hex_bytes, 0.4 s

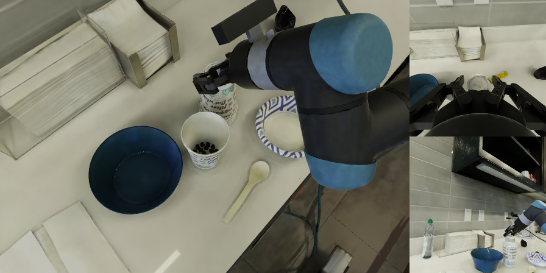R 14 405 348, -46 70 54, 77 0 64, 73. Camera 548, -1 89 45, 100 2 0

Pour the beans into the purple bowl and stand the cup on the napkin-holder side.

75E77370680C89780E24C
